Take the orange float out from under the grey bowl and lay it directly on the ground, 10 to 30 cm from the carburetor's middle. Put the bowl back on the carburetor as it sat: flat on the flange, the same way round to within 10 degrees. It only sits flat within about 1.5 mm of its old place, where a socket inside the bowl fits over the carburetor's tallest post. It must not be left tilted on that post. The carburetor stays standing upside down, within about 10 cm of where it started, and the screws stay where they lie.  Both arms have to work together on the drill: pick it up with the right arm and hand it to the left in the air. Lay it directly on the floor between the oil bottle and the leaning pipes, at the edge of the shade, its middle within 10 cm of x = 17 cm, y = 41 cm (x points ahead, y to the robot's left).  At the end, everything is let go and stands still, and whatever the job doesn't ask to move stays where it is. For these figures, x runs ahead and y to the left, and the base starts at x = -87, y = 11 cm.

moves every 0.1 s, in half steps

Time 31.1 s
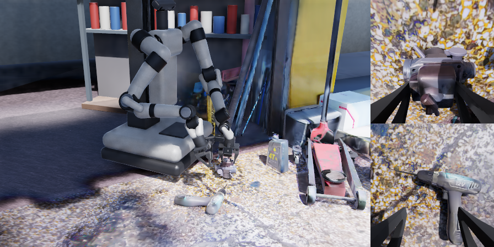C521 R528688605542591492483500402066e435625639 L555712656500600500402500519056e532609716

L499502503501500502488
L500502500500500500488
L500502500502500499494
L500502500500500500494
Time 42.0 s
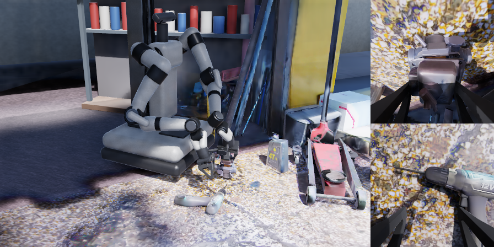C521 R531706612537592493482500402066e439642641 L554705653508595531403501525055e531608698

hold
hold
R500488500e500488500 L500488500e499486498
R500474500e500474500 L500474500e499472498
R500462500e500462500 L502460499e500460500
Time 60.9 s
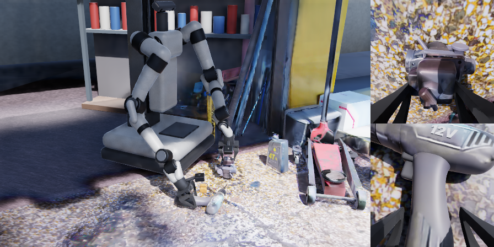C521 R511730589557582495492500400070e440630642 L555710658503600501401503514055e534610719

L497506499
L498506501
L497506499
L497504499
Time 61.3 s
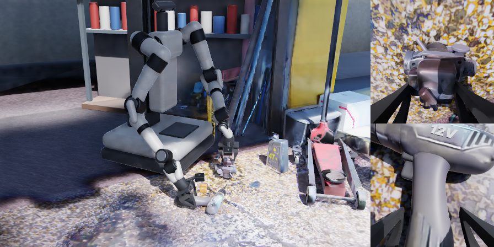C521 R511730589557582495492500400070e440630642 L555711658503600501401503514055e534611719

L498504501
hold
hold
hold
hold
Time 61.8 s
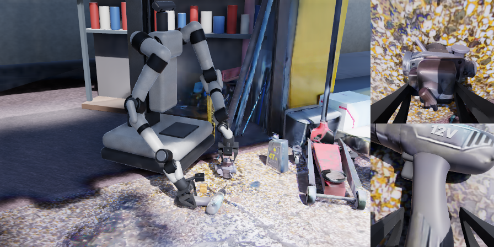C521 R511730589557582495492500400070e440630642 L555712658503600500401503514055e534611718

R504504503 L500498500502498499516
R505508506 L500498500502498499516
R507504505 L498498501500500500512
R504502500
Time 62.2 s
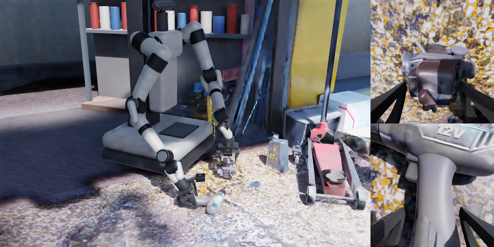C521 R512731591557582496492500400070e442630642 L554712657503600500401503514069e533611718

R502504495 L500498504
R503504496
R504502498
R504502500
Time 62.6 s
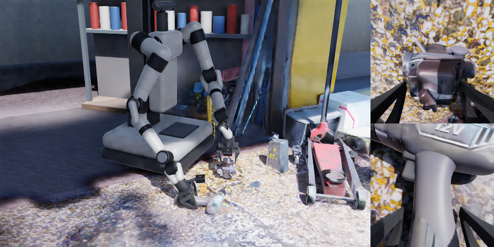C521 R512732590557582495492500400070e443630642 L555712657503600500401503514070e533611718

R502502499
R501502502499500498460
R500500500500500500460 L500500500
R500500500500500500460
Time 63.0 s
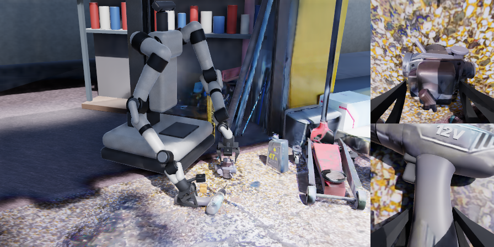C521 R513731590557582495493499400051e443630642 L555712657503600500401503514070e533611718

R493506499500502500460
R495500496500502500460
R494506496501502502460
R497502495
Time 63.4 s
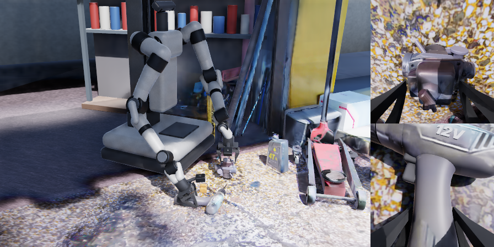C521 R513731590557582494492499400051e442630642 L554712657503600500401503514070e533611718

R495504496
R497500495
R493502495
R497500495
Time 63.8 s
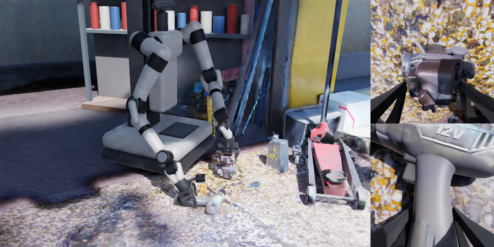C521 R512732590557582495492499400051e442630642 L554712657503600500401503514070e533611718

R496500493
R496492493 L500490500
R496486493 L500484500
R495466496 L502464499
R497446495 L506448504
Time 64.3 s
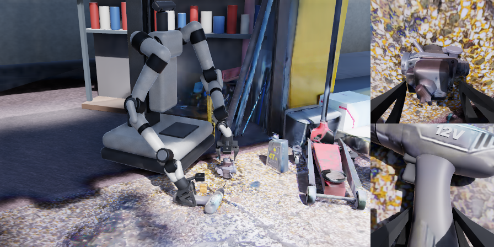C521 R510730593554584496492501400051e439629643 L553708656502600500401502514070e535610720

R505422493 L505432493496500500500
R519396477495500491490 L501428484491498500500
R530380467492498488490 L485434458480498501505
R529380469493496490490 L473438435470496502505
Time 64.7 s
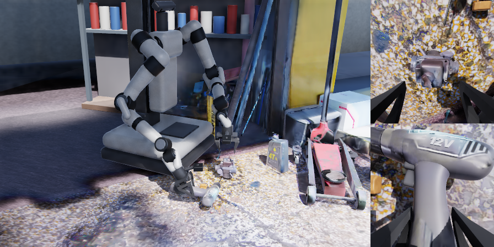C521 R508717593553584496491501400050e427627643 L551694649502599489401504514072e537610725

R524386481495486491490 L463440418462494506506
R526384485497476490490 L456446415460494509500
R528384479498466487490 L454448411457494508506
R530384476498460487490 L454444407456494507504
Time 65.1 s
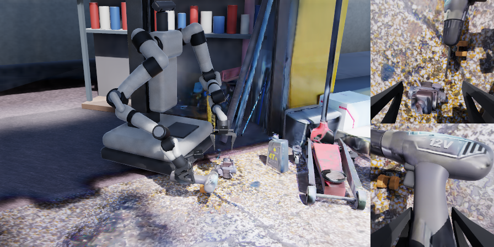C521 R509700592555583508507505400049e420621639 L544684632500593462400503508079e532616727

R532398479496462488490 L454446411461494507506
R532410484496466488490 L455444413462496508500
R530432489496476488490 L467452427468496507500
R528446488497482490490 L475462443475496504500
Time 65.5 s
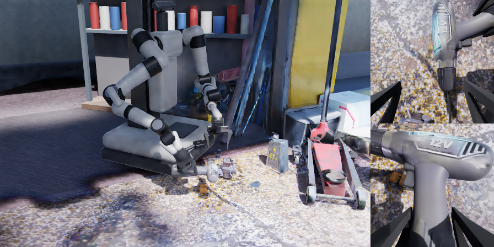C521 R510691591554582519525505403049e418615633 L536675617497581442400500505083e526620726

R526458489495490491490 L484474463483498502500
R527462486495494491490 L489480474487500502500
R525464483495498491490 L497486486494500501500
R525464483495498491490 L500490491
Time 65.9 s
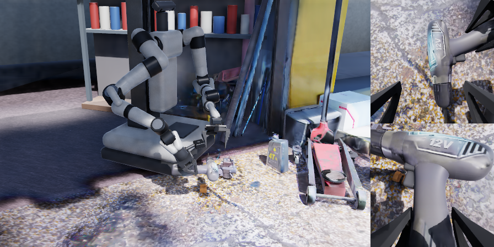C521 R510690592553582521528506404049e418615632 L533672613496578437400499505083e524622725

R525464483495498491490 L502492495
R527464482495498489490 L504494498
R523468484494498492490 L504496498
R513480495 L504496498
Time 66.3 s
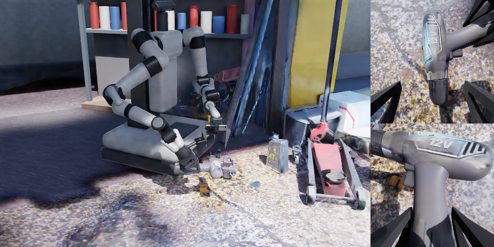C521 R513687589556580519529503404049e419615632 L534672613497577437400499505083e524622725

R505492502 L501496497
hold
hold
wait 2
L500506496501498502500
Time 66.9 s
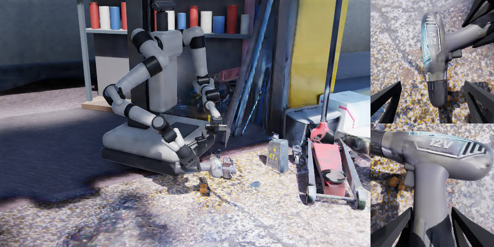C521 R513686589557580519529503404049e419614632 L534672613497577436400499504083e524622725

L499512494
L494530488501496506500
L492548484500494509500
L490556480501492511500
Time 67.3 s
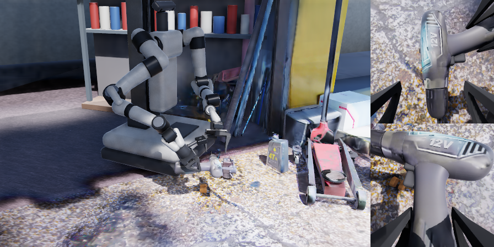C521 R513686589557580519529503404049e419614632 L533678610495577436400495501083e522622721

L490550480502494508500
L491536482500496504500
L494526483
L497524486
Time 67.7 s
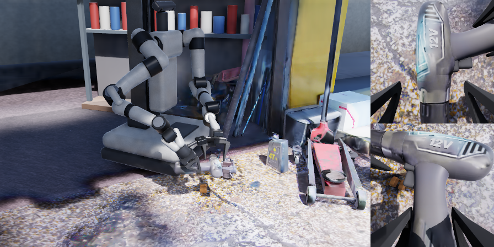C521 R513686589557580519529503404049e419614632 L532685606495576436400492498083e519622717

L497522490
L498516492
L496514493
L495510496
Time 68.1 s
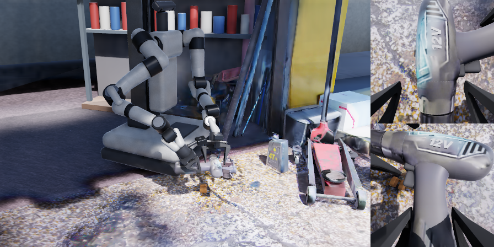C521 R513686589557580519529503404049e419614632 L533688605496577436400493498083e518622714

L495510496
L495512496
L497516495
L496512497
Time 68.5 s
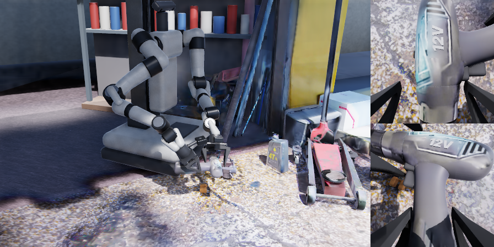C521 R513686589557580519529503404049e419614632 L533691604496577436400493498083e518621712

L495504498502500504460
L494500501500500504460
L494502501501502502460
L503504505502500499460
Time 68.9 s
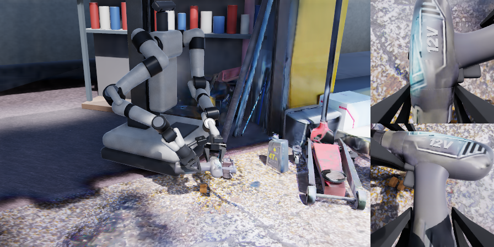C521 R513686589557580519529502404049e419614632 L531690603494576435400491498051e517621711

L502502504502500499460
L502502504502500499460
hold
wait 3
R500500500500500500526
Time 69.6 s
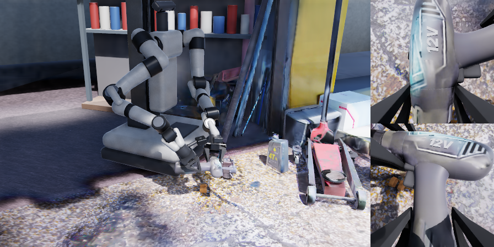C521 R513686589557580519529502404050e419614632 L531690603494576435400491498051e517621712

R498500501500500500526
R498500501500500500524
R486518507505502504506 L497480486495500503490
R482522509505502506500 L497452459486502503490
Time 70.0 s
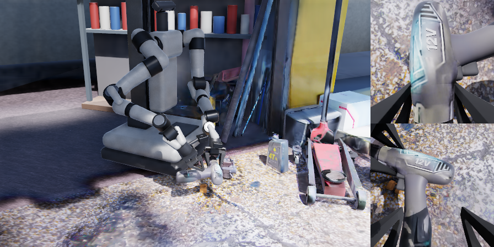C521 R515683588559579518529500404074e419614631 L532697609496580441400492497050e517622713

R488514506 L499450458487502500490
R491510505 L501472475491502500490
R493498504
R492488502 L495512512
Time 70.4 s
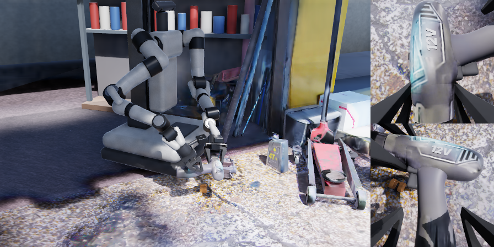C521 R513684589557580519529502404074e418614632 L532691603496577436400492498050e518621711

R488464499 L497510511
R489438492 L497504504
R483426484 L502496508
R473428482 L506494517502500499490
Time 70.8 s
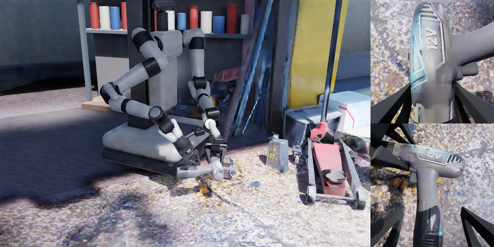C521 R510673586557580519528502404074e415612633 L533692605495577436400492497050e518622714

R461450468 L523492549505498497490
R458468458 L534494575508498498490
R462482457 L551494604509496495490
R463488454e501504506 L561496624512496494490
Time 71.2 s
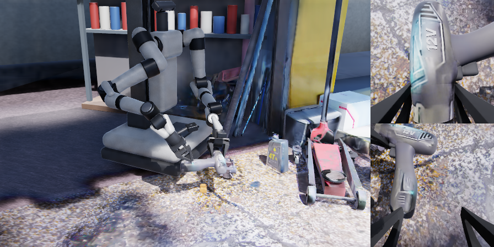C521 R502668579557580520529503404074e413611634 L538689619496579439400492496050e521624726

R476492470e506510508 L565494631515496494490
R486490473 L566494633513496495490
R496490484 L569490631511494495490
R501490488 L571488630512494494490
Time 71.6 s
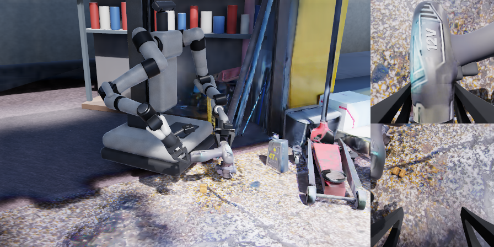C521 R499667576556580520529504404074e413612634 L548686642499583444400494493050e527622746

R501492493 L570492633515496494490
R501492493 L568490633513496495490
R501492493e507512510 L571488634513494495490
R501492493e508514512 L571488634514494493490
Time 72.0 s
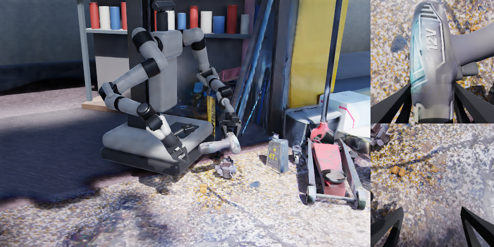C521 R499667576556580520529503404074e414613635 L559684666501586450401496490050e531615764

R504492495 L568494632515496494490
R502494499 L567500630516496496490
R502496499 L568506625514496497490
L573508620515496494490
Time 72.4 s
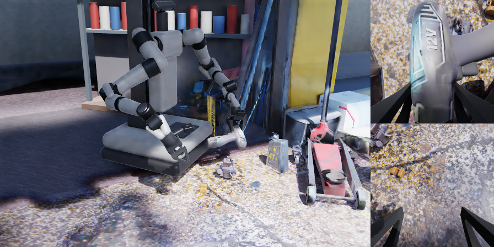C521 R499667575557580519529502404074e414614635 L570684687503590457401497488050e533606776

L572516614516496496490
L574526613517496498490
Re505512511 L579530610519498497490
Re508512512 L589526607520498494490
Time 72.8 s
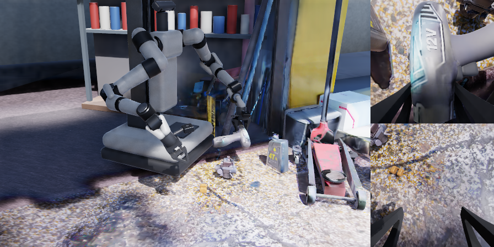C521 R499667575557580519528502404074e415615636 L579691705500594465401496488050e534600781

L591524604517498494490e509484504
L589524603517498494490e507490501
L586528606518496495490
L577532607520496499490
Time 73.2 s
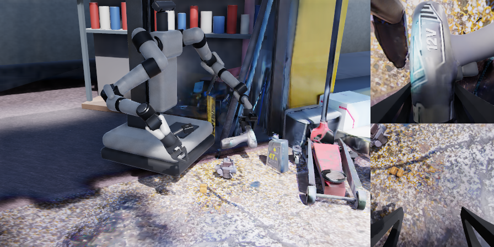C521 R499667574557580519528502404074e415615637 L591698722500597474401497488050e536600779

L579528601517496498490
L589520598517498494490
L584518590515496494490
Re507510510 L573522582513496495490
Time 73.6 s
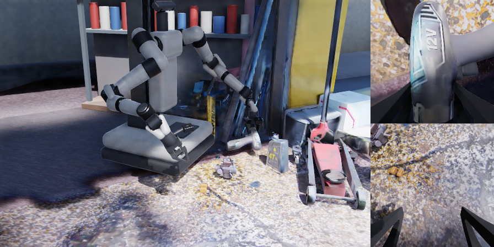C521 R499666574557580518528502404074e415616637 L602706737500598482401497488050e538602773

Re507510510 L555528564512496496490
L544532551510496497490
L533530537507496496490
L528524528504496495490
